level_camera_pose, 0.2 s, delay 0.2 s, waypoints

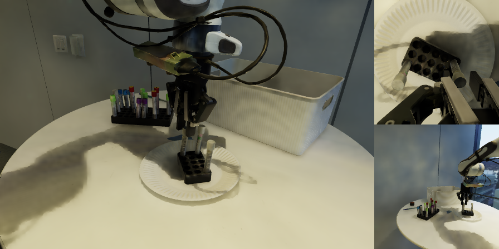R 3 251 501, -7 100 -1, -62 -4 78, 30. Camera 346, 1 44 90, 100 -3 0
R501563375493600499438496578030

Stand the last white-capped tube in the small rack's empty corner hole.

R494553381492600498438496578030
